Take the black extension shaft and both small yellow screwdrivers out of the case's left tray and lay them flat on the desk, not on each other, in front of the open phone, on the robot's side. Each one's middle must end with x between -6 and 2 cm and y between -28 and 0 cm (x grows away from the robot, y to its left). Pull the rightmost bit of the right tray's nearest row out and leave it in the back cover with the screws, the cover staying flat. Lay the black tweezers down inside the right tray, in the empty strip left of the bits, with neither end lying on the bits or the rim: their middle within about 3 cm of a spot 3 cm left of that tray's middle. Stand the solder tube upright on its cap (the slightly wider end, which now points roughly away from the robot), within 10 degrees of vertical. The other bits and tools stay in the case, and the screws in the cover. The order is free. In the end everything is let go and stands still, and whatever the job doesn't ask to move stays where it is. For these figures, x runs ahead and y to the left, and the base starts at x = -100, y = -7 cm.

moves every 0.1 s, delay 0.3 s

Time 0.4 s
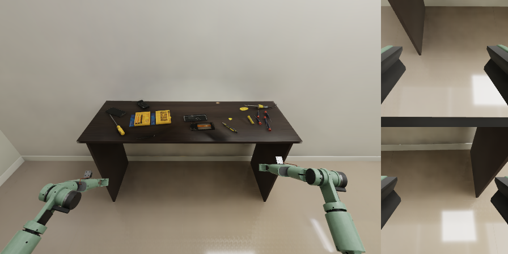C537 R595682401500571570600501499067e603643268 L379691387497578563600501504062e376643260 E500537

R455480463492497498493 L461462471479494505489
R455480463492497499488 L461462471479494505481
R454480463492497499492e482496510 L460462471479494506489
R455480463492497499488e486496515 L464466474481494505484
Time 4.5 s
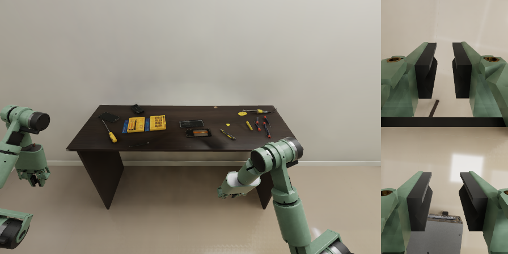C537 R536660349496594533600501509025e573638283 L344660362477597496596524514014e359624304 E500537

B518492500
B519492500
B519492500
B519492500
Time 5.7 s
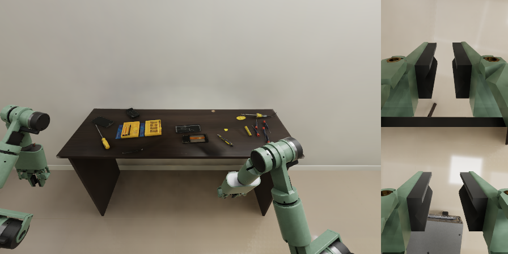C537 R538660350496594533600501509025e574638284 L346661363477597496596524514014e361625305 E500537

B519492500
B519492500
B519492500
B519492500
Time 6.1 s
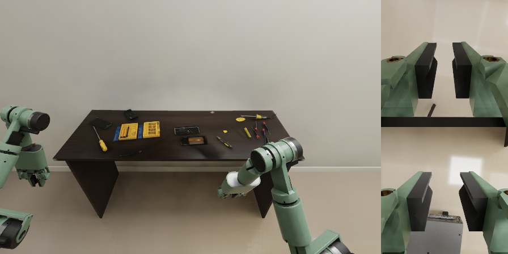C538 R540659350496594533599501510025e577637285 L348659361477597496596524515014e363623303 E500537

B519492500
B519493500
B519493500
B519492500
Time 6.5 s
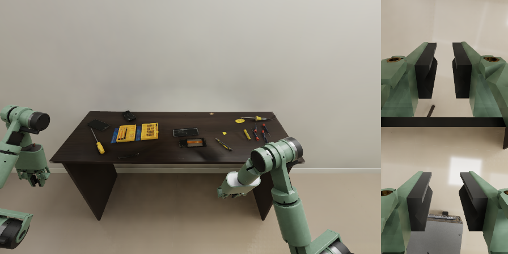C538 R538660349496594533600501509025e575638284 L347661362477597496596524514014e361625304 E500537

B518492500
B518492500
B518492500
B519492500
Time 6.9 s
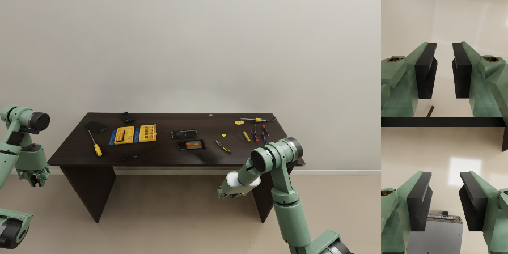C537 R539658351496594533600501509025e575636286 L347659364477597496596524514014e362623306 E500537

B519492500
B519492500
B519492500
B519492500
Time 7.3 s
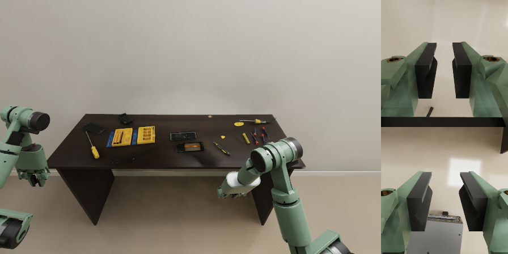C537 R539664350496594533600501509025e576642284 L348664362477597496596524514014e362628304 E500537

B519492500
B519492500
B519492500
B518492500
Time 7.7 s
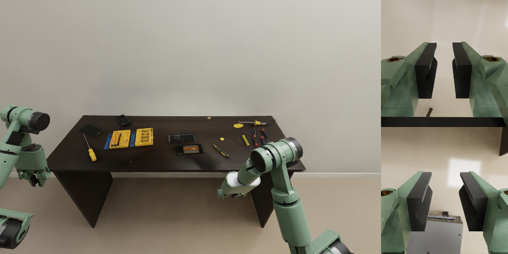C537 R539659349496594533600501509025e576636284 L348659362477597496596524515014e362623304 E500537

B518492500
B518492500
B519492499
B519492500
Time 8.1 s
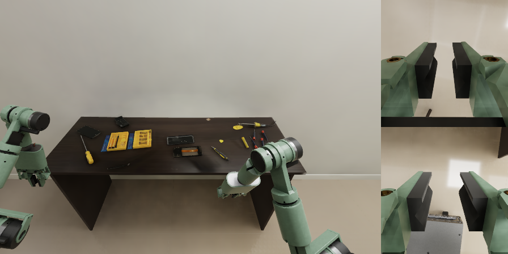C537 R537664348496594533600501509025e574642283 L346665361477597496596524514014e360629303 E500537

B519492500
B519492500
B519492500
B519492500
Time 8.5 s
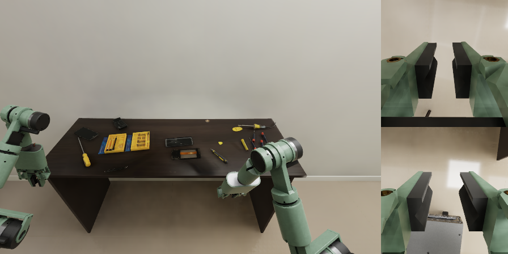C537 R539660351496594533600501509025e575638286 L347660365477597497596524514014e361624307 E500537

B519493500
B519493500
B519492500
B518492500
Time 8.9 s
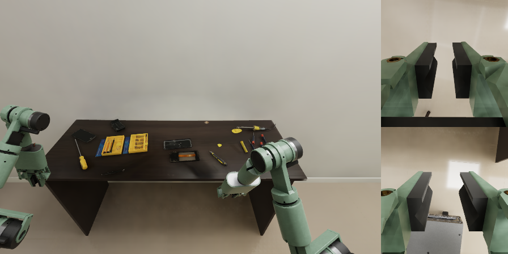C537 R540658351496594533600501509025e577636286 L349658364477597496596524514014e363622306 E500537

B518492500
B518492500
B519492500
B519492500
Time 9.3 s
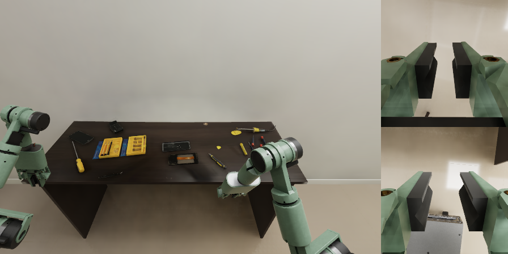C538 R537660349496594533600501509025e573638284 L346660363477597496596524514014e360624305 E500537

B519492500
B519492500
B519492500
B519492500
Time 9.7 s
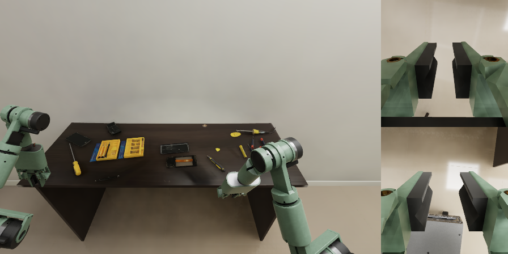C537 R539660351496594533600501509025e576638286 L348660364477597496596524514014e362624306 E500537

B519492500
B519492500
B519492500
B518492500
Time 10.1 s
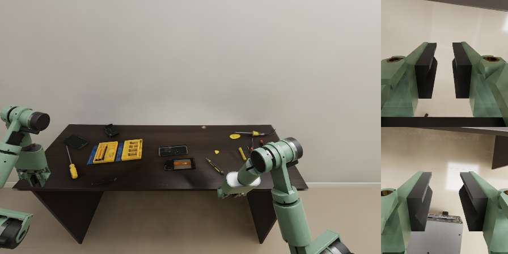C537 R537658354496594533600501509025e574636289 L346658366477597496596524515014e360622309 E500537

B518492500
B518492500
B519492499
B519492499
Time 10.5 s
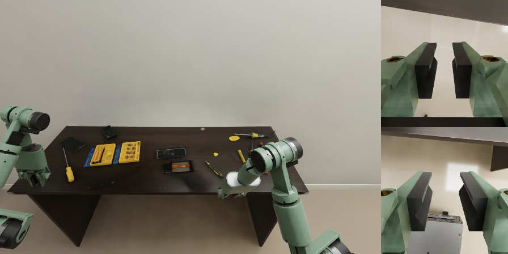C537 R538658350496594533600501510025e575636284 L346658361477597496596524515014e361622304 E500537

B519492500
B519492500
B519493500
B519493500
